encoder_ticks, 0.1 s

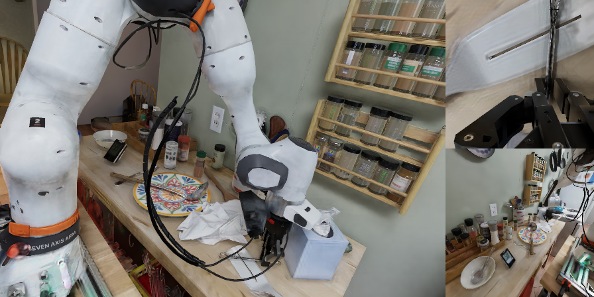R joints -12 20 -21 -134 17 153 -7, 424 -288 13, 0 0 -100, 64 76 0, 18. Camera -88 -514 523, 69 62 -38, 71 -68 18
1916,2270,1814,518,2243,3788,1967,18

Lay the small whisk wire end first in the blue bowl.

1922,2234,1801,512,2209,3761,1991,0
